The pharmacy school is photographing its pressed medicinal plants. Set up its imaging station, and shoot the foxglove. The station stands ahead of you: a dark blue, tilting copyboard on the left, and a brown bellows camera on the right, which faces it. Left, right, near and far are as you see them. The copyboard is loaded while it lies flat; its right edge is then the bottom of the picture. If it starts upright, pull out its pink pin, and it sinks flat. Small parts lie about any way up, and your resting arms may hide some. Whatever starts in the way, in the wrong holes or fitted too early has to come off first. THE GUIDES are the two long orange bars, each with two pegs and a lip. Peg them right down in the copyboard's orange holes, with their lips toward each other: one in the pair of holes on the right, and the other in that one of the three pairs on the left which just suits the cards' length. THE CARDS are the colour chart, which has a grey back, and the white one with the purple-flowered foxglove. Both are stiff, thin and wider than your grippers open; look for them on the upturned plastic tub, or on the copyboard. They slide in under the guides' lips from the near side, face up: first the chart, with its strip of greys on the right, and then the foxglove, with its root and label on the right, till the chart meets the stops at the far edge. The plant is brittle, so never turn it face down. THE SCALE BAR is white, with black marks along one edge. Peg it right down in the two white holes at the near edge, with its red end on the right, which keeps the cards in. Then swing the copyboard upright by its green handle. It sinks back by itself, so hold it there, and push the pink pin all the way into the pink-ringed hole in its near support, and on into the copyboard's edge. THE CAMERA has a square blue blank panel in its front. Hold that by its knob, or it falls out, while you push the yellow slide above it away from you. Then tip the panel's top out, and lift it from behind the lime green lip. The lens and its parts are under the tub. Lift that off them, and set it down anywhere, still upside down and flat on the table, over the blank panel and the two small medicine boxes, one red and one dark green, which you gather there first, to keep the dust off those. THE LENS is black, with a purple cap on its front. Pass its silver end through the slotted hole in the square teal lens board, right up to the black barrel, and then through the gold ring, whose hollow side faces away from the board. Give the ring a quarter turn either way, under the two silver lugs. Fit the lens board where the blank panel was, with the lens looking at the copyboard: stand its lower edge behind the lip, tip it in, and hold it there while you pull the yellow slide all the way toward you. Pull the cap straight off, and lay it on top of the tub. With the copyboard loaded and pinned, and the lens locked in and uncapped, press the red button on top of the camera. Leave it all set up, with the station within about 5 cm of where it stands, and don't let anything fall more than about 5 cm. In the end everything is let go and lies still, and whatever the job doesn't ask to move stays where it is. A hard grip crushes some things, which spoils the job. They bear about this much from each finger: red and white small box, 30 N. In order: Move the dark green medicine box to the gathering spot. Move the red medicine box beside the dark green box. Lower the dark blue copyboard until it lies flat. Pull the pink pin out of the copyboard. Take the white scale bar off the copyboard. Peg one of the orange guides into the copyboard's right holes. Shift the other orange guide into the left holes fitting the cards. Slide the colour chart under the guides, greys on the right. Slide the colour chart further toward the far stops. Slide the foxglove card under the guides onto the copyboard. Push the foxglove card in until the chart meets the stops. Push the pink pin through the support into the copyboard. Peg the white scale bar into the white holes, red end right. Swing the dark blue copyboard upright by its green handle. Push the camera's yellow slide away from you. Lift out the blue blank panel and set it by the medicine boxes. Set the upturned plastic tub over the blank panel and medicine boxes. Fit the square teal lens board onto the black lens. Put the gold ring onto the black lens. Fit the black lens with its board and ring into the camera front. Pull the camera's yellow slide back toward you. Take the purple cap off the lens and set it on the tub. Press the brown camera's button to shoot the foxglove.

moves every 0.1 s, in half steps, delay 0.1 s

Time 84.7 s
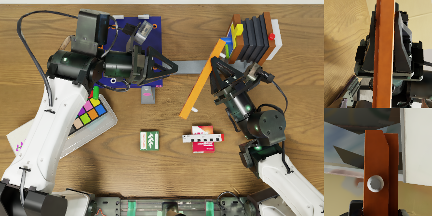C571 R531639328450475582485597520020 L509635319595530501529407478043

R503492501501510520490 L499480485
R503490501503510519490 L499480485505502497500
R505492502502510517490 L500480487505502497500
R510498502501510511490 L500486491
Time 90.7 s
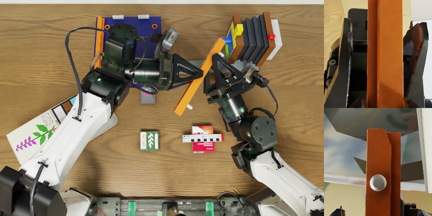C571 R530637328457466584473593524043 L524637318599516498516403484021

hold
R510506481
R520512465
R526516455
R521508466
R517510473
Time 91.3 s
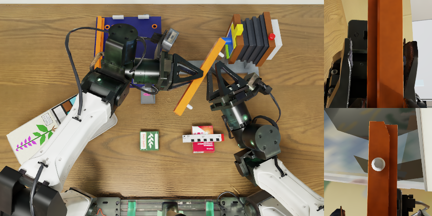C571 R533639323457466584473593524043 L524637318599516498516403484021

R515514476
R516514475
R514512479
R513510482
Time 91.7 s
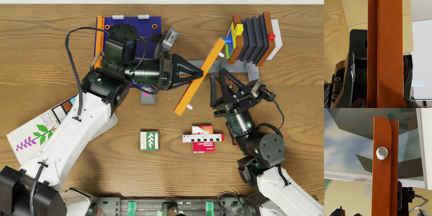C571 R534640319457465584473593525043 L524637318599516498516403484021

R511512483
R511512483
R511514483
R510510488
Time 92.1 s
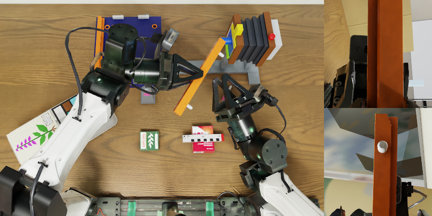C571 R536641317457465584473593525043 L524638318599516498516403484021

R508508494
R505508497
R505508497
R504508495
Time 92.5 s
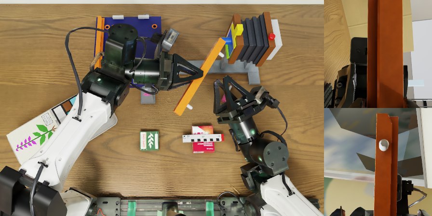C571 R536641316457465584473593525043 L524638318599516498516403484021

R505508497
R504504498
hold
hold
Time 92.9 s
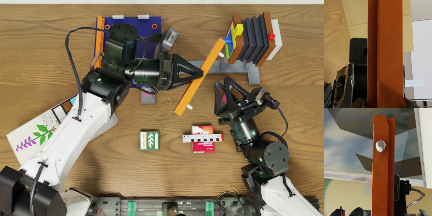C571 R537642316458466584473593524043 L524638318599516498516403484021

hold
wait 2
R498508501504502486500 L490512524504494512490
R496514502509502475500 L478526548506490524490
R495514503512502471500 L478514561518488522490
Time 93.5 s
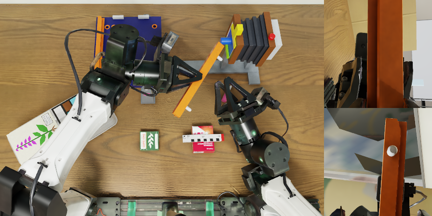C571 R537642316457466584475594525043 L523640317598521497520403490021

R492518502515502465500 L477516585529486525490
R489518501519502458500 L476530590526484532490
R491516500517500464500 L480528581525486525490
R488516499518500461500 L475534586527486529490
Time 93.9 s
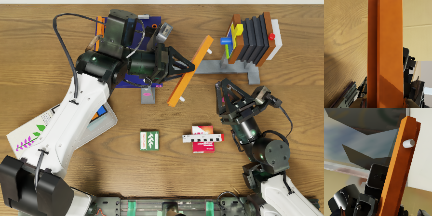C571 R537645316453469583490595530043 L519643325594534503535407487021

R488516499520500457500 L471538586522484533490
R490514498517500464500 L476530578520486530490
R491516500520500460500 L472536583521484534490
R489518501522500456500 L467540588519482540490
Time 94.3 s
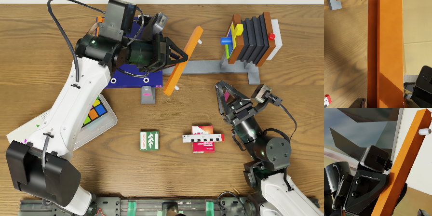C571 R537648317448472580506593537043 L516648334587548510549414483021

R489524501524500451500 L464546594521480543490
R487522500526500447500 L461550593520480546490
R488522499527500445500 L460550587519478549490
R488524502526502443500 L458548583520478550490
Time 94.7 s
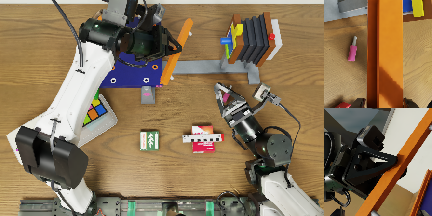C571 R536652317442477578526586545043 L512653345575563519566427482021

R488520504529500444500 L460546578518478551490
R490512503532500445500 L460546574517478552490
R491510505533500444500 L463544567517478552490
R489506506534500445500 L468544558517478552490
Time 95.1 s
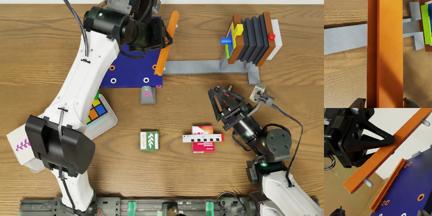C571 R535658317437487576547572551043 L505658354556577531582446484021

R490496507537500446500 L469540553517478552490
R491492509539500445500 L467538549517476552490
R492486511542500446500 L466536550515476553490
R491484509542498446500 L464536547515474553490
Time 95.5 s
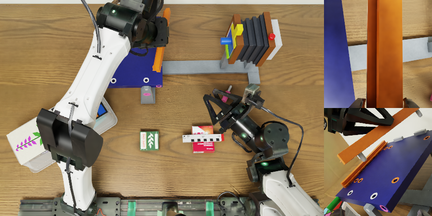C571 R534664317434498575563553557043 L502663359535585539594467488021

R492486511542498446500 L463538549518474554490
R492484511542498446500 L462540548518474554490
R491482514541500449500 L469550539513478541490
R491480514538500452500 L475556529511482528490
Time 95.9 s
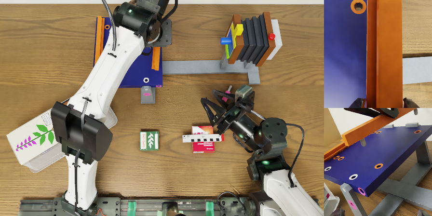C571 R534668317433507574572528563043 L499668364512588546599490494021

R492476515535500459500 L480558522508486519490
R492472515529500473500 L484548508501488515490
R486466521525500482500 L489524506501490511490
R480468526518500491500 L493512508504492507490
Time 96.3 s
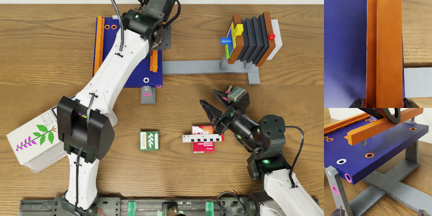C571 R534670318433512574575509566043 L497675366504587548600497498021

R478470532515502494500 L495512507504492507490
R482472530513502495500 L495512507504492507490
R484472529512502496500 L495512507504492507490
R483470527512502498500 L496512505503494505490
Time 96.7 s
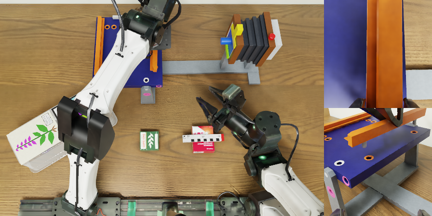C571 R531670320433512573574505567043 L496675367502587549600498499021

R481470528512502498500 L496512502
R482472526511502499500 L496510502
R487472523511502499500 L499504503
R492470518511502499500
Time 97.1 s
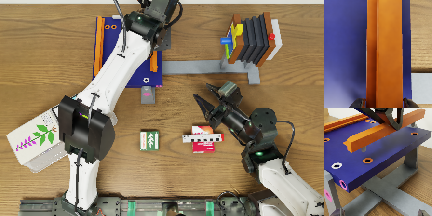C571 R530670322433512574574504567043 L496676367499586550600500501021

R492470515511502499500 L503504501
R491470514511502499500 L503502501
R491470514509502500500
R494478510507502501500
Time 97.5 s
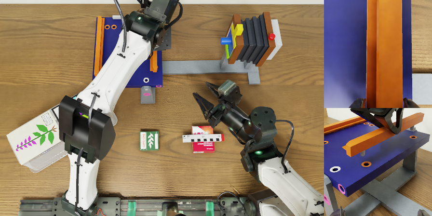C571 R529668323434511574575502567044 L496676367499586550600501501021

R497488506
R499496503
hold
hold
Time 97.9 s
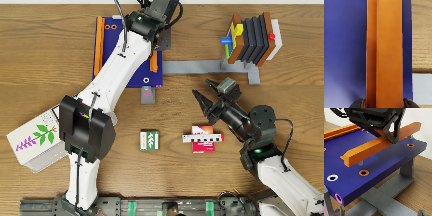C571 R529667324434509575575501566044 L496676367499587550600501501021

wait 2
L499504503
L497508504499500498490
L496514505
L495520503498500496490
L494520501
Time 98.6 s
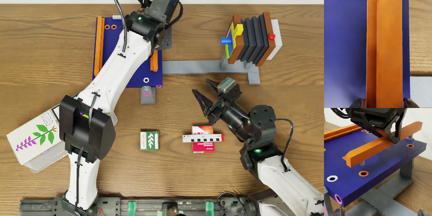C571 R529666324434509575575501566044 L496676368500586552600500501021

L492516498
L492506498
L494506497
L495506498
L492506498
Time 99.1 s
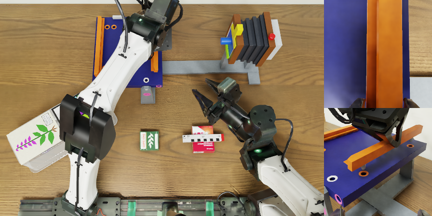C571 R529666324434509575575501566044 L496678368500586551600499501021

L495502498
L495500498
L494496501
L494496501
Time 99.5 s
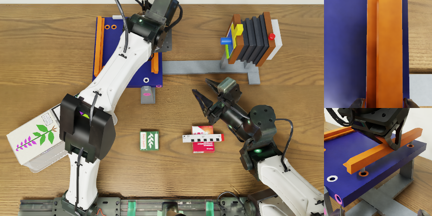C571 R529666324434509575575501566044 L497679368501587550600499500021

L496494502
L498494501
L500494500
L500494500
L500494500
L500494500
L500494500
L500494500
L500494500
L500494500
L500494500
L500494500
L500494500
L500494500
L500494500
L500500500
L500504500498500501490
L500510500
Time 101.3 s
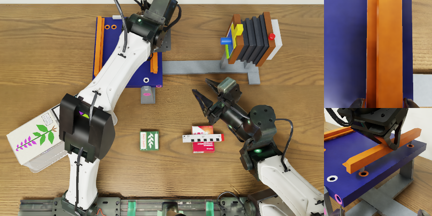C571 R529666324434509575575501566044 L496679368501587550600499501021

L500514500
L500518500496500502490
L500522500495500503490
L500522500495500503490
L500522500
L500522500
L500522500
L500522500
L500522500
L500522500
L500522500
L500518500
L500512500
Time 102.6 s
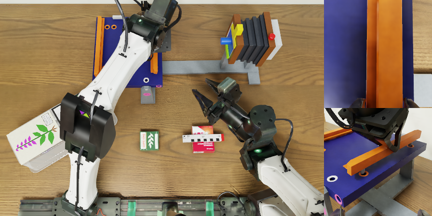C571 R529666324434509575575501566044 L496680368501587549600499501021

L500512500
L498510501
L496506500
L496502500
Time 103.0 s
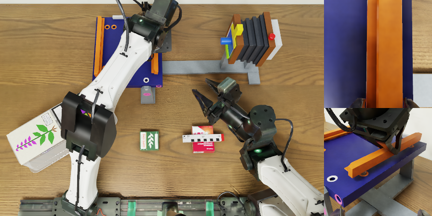C571 R529666324434509575575501566044 L497682368501588548600499501021

L496498500
L496496500
L497496499
L497496499
L497496499
L497496499
L497496499
L498496501
L498496501
L498496501
L498496501
L498504501
L498510501504500500490
L497514499
L496516497
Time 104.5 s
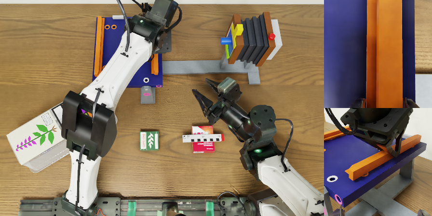C571 R529666324434509575575501566044 L496683368500588548600499501021

L498516496
L498520496
L498520496
L498518496
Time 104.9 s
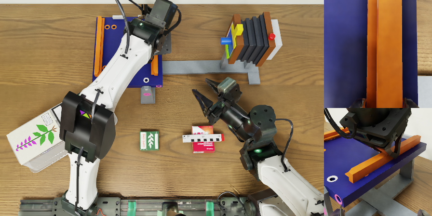C571 R529666324434509575575501566044 L496684368501587550600499501021

L498518496
L498518496
L498518496
L498518496
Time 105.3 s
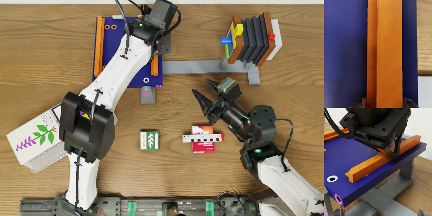C571 R529666324434509575575501566044 L496684368501587550600498501021

L498518496
L498518496
L499510498498500501514
L500502500500500500514
L501500502500500500510
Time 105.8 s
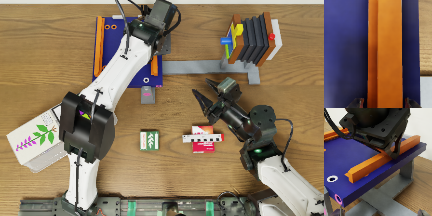C571 R529666324434509575575501566044 L496684368500586550600500501028

L507502501
L509502500499500494500
L511502499498500492500
L511502499498500492500
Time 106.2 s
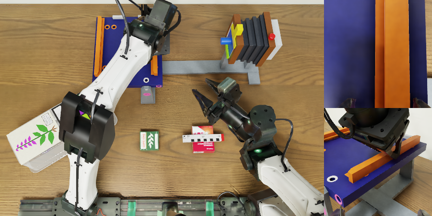C571 R529666324434509575575501566044 L495684368498586551600502501033

L511502499498500492500
L511502499498500492500
L511502499498500492500
L509502500499500494500
L507502501
L504500500
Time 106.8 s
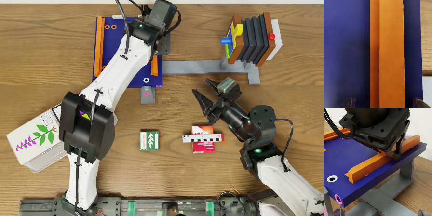C571 R529666324434509575575501566044 L496684368500586550600500500033

hold
hold
hold
hold
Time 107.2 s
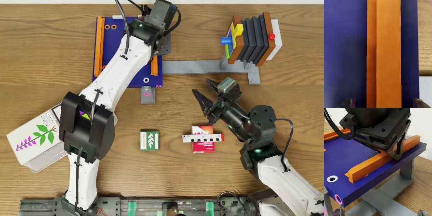C571 R529666324434509575575501566044 L496684368501586550600499501033

L500482500
L500464500
L501430493
L504404491
L479412491499500498511
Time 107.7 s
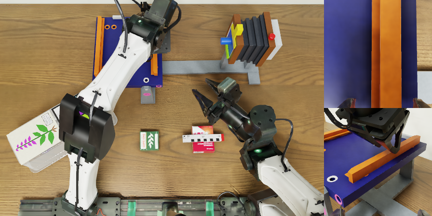C571 R529666324434509575575501566044 L495679366500588548600500501033

L455428492496500497511
L435446494493500499506
L420456495491502500500
L420458495493506499500
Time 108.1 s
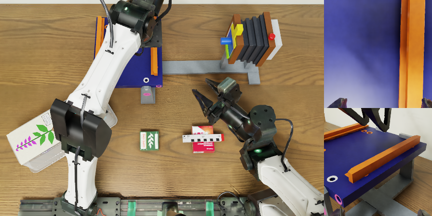C571 R529666324434509575575501566044 L487670364498590543600500504044

L424464493491508500500
L424462489491510500500
L426458492493510499500
L427468491491510500500
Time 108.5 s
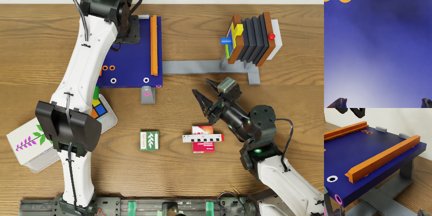C571 R529666324434509575575501566044 L473666363497593536600501506044

L427476496491510500500
L435488496489512501500
L444494496489512501500
L456494498491512500500
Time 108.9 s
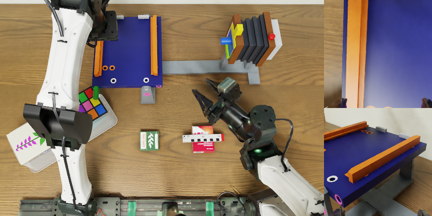C571 R529666324434509575575501566044 L459663361497595530600501506044

L470492500496510500500
L484504504497510499500
L493512504498508501500
L497518504497508499500
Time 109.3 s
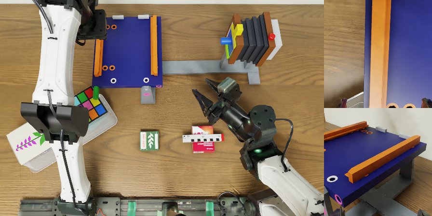C571 R529666324434509575575501566044 L454662362498596527600501504044

L499524503497506499500
L497520499
L496512497
L495500496
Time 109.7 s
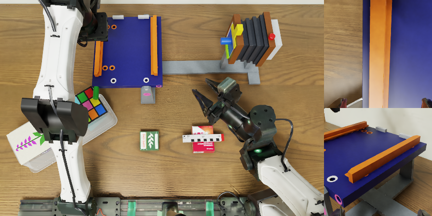C571 R529666324434509575575501566044 L454669363499597525600501503044

L495490496
L498482492
L498472492504504500500
L498470492507504501500
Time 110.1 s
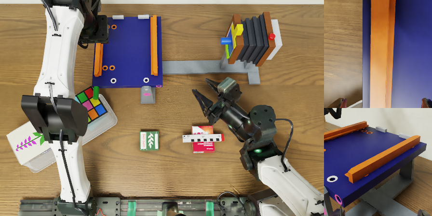C571 R529666324434509575575500566044 L453672364499597523600501503044

L499470494507504501500
L498470492505504502500
L499472494504504500500
L499478494
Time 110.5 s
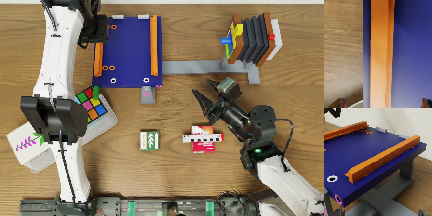C571 R529666324434509575575500566044 L453671363499597524600501502044

L500482500
L500486500
L500492500
hold
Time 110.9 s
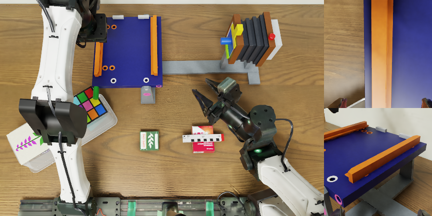C571 R529666324434509575575500566044 L453668363499597526600501501044

hold
hold
L499528507
L500548513
L499564512
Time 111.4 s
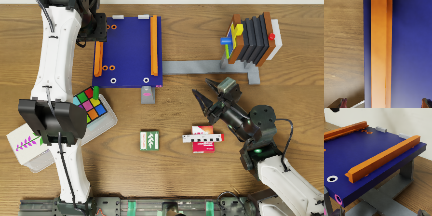C571 R529666324434509575575500566044 L453669364499596528600501501044

L499554503494500501500
L500548500494500501500
L499542503
L499542503
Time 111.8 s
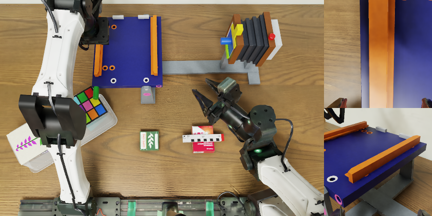C571 R529666324434509575575500566044 L453675366499596527600501501044

L498540501
L500536500
L499534498
L500532500
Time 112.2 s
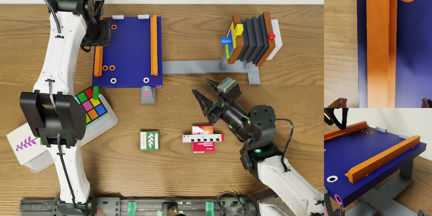C571 R529666324434509575575500566044 L453679367499596527600501501044

L500534500
L500534500
L499532498
L498528496
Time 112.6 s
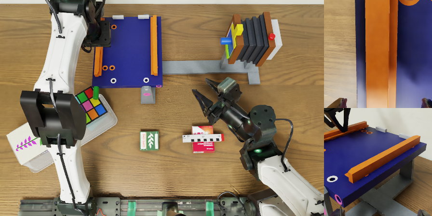C571 R529666324434509575575500566044 L453681368499596528600501501044

L500526496
L498526496
L498524496
L500520496
